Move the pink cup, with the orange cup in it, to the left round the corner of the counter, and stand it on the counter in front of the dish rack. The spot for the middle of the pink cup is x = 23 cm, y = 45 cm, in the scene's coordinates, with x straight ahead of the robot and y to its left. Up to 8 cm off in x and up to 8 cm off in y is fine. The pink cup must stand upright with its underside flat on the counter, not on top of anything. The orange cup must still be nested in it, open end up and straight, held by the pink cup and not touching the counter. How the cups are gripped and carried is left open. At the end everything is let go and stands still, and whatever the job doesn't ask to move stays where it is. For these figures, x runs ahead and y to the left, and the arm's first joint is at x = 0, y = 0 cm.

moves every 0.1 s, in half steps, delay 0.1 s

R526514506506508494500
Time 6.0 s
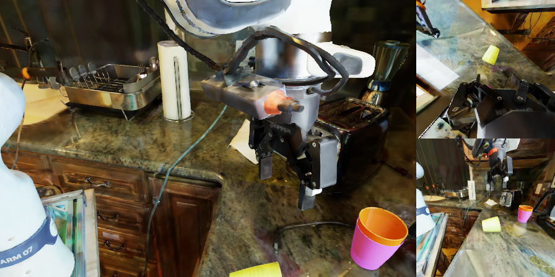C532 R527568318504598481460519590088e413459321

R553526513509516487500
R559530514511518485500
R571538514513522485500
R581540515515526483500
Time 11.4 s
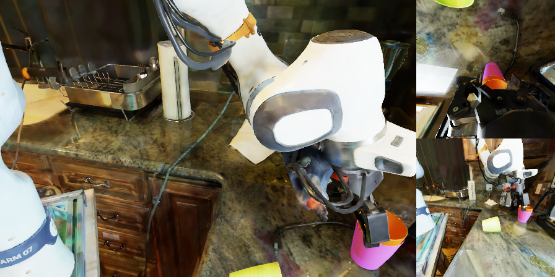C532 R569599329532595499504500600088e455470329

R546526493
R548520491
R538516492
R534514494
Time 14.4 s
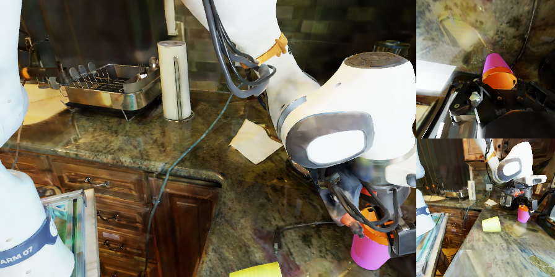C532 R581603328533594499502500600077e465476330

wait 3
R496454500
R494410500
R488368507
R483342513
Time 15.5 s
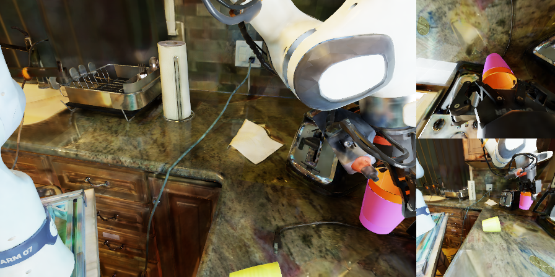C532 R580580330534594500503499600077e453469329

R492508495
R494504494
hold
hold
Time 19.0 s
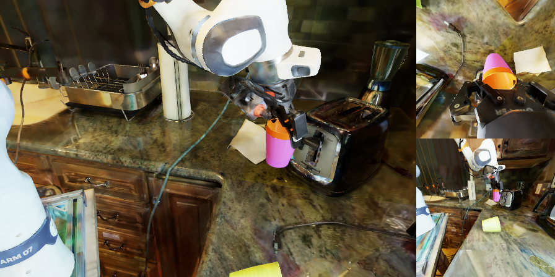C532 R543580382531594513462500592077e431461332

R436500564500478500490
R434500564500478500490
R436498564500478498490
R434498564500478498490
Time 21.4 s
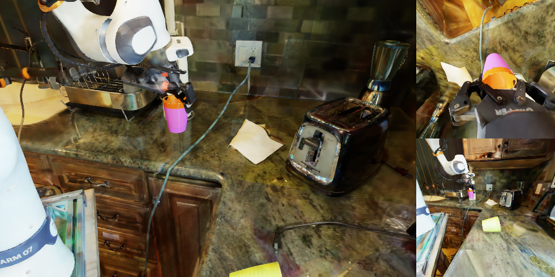C532 R474585433519594528416501554077e414459333

R415496545502484502490
R413498546502484502490
R417498543502484502490
R413498544502484502490
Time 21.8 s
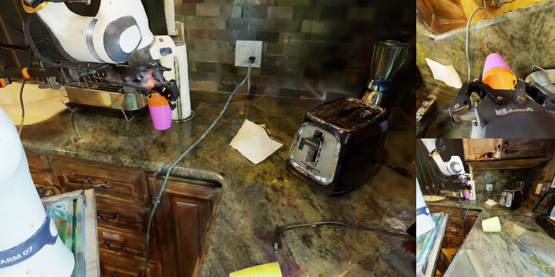C532 R461585439516594529411501545077e412459334

R413498544502484502490
R413500544502484502490
R411504544502484502490
R411508544502482502490
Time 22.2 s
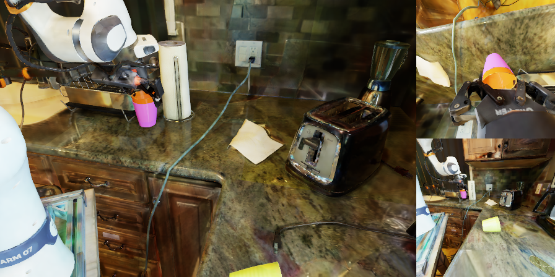C532 R448585444513594531407501537077e411459334

R412514542502482502490
R414528541502486502490
R420542539500490504490
R426548537500492504490
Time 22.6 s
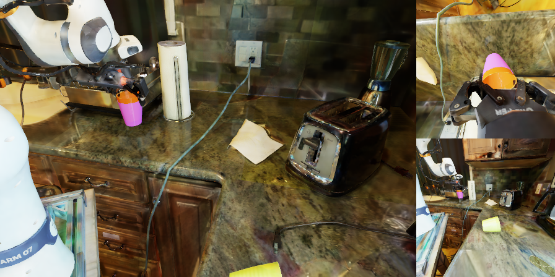C532 R434588448511594532404502529077e411460336

R452538533500496504490
R472538532
R486538531
R492536531
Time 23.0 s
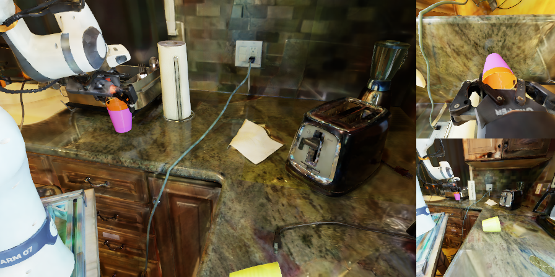C532 R427595448511594532403503526077e414461342

R492534533502502506490
R492526535502502506490
R496520534502502506490
R502518532502502506490
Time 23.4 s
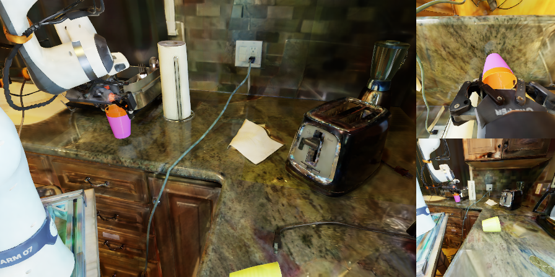C532 R426600448511594532403502526077e419462346

R504516532
R504516530
R504516530
R500510530
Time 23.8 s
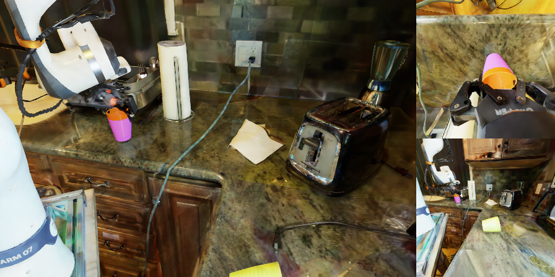C532 R426603448510594532403502526077e423463349

R500504530
R498504526
R498504524
R497504522
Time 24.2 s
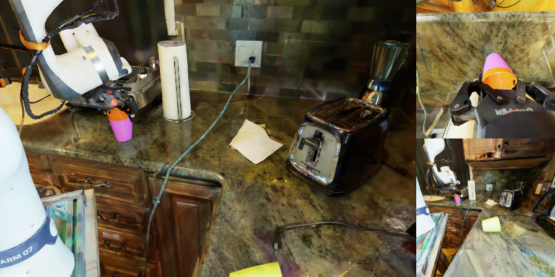C532 R426603449510594533404501526077e424463350

R497504522
R499504520
R501504514
R500504506
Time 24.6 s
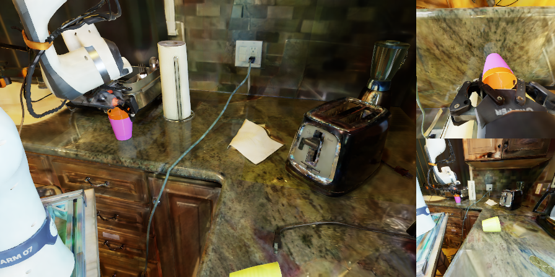C532 R426603452509594533404499527077e425464351

R502504500
R502504496
R502504494
R502504494
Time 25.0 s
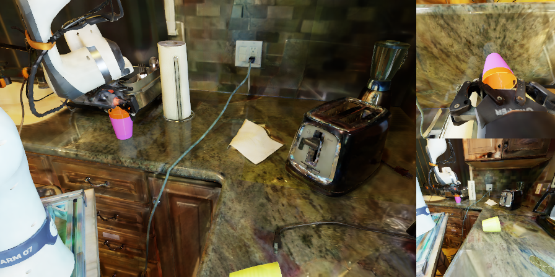C532 R426603453508594534404499527077e426464352

R502504494498500498514
R502504494498500498511
R502504494498500498511
R502502494498500498506
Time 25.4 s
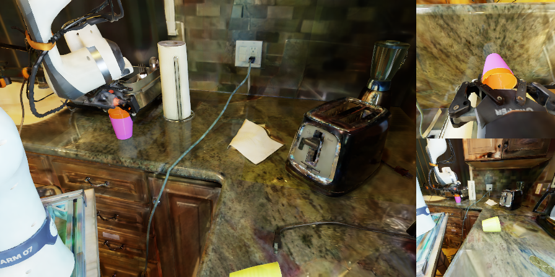C532 R426604452508594533404499526088e426464352

R504496498
R506492500
R504492500
R504492500
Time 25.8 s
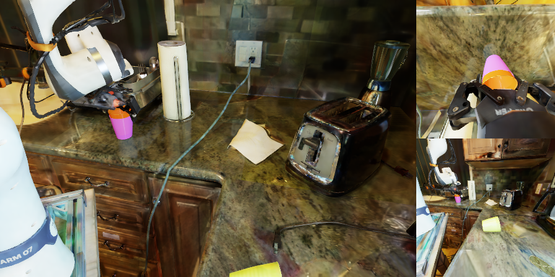C532 R426604452508594533404499527087e426465353

R502492498
R502494498
R502494496
R495470484
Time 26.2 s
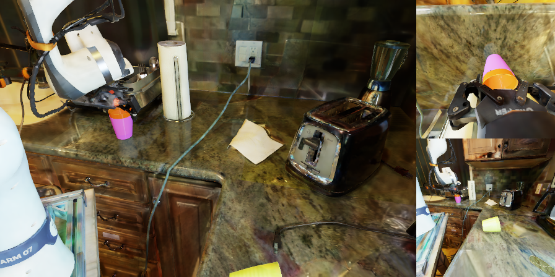C532 R426604453509594533404500527087e425464352

R494460472
R491428448
R493402426
R494380410500498494500e360474314
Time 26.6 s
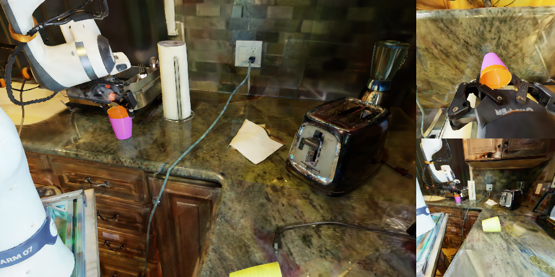C532 R424597451507594532404498528087e417462344

R495396420502496494500e388482339
R496418438504496494500e422492371
R505454458504496496500
R516486471
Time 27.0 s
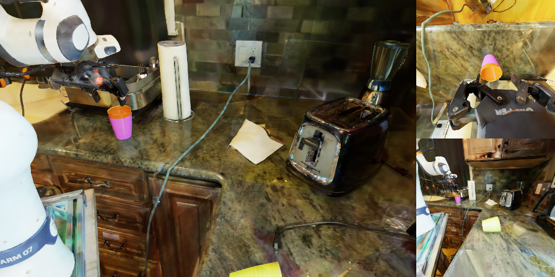C532 R421584443509594533404500527087e405459329

R519506483
R517512489
R514510493
R510508497
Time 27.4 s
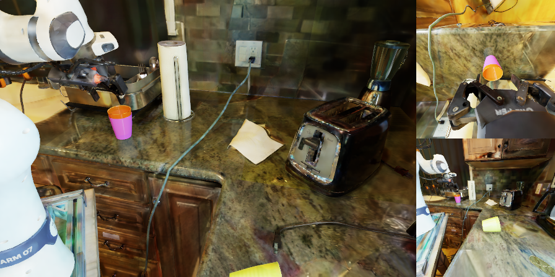C532 R423584441509594533404500527087e404459325

R504506500
R500504502
R498502502
R500502504
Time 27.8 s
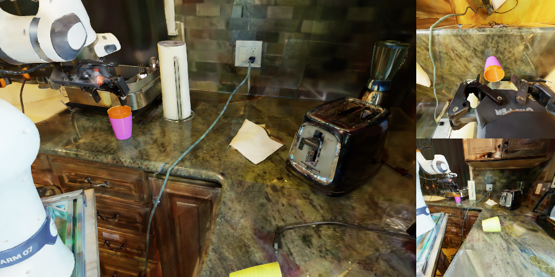C532 R423584441509594532404500526087e404459325

R500500504
R500500504
R500498504
R500498504
R500498504
R500498504
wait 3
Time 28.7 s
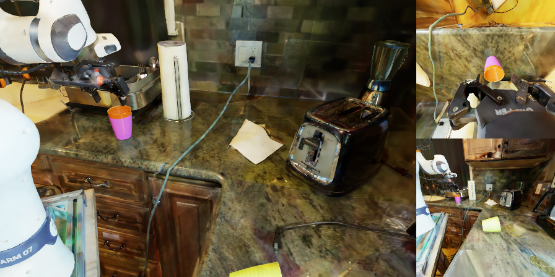C532 R423584441509594533404500526087e404459325

hold
hold
hold
hold
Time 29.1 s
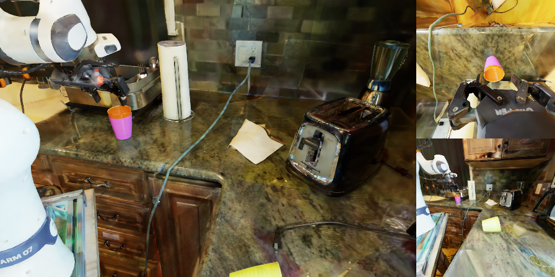C532 R423584441509594533404500526087e404459325

hold
hold
hold
hold
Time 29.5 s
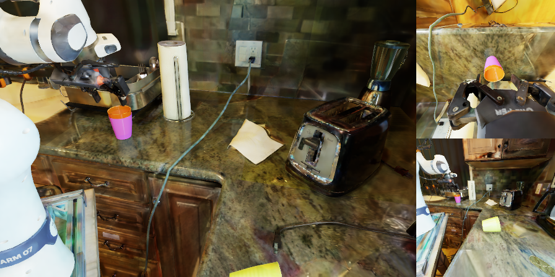C532 R423584441509594533404500526087e404459325

hold
hold
hold
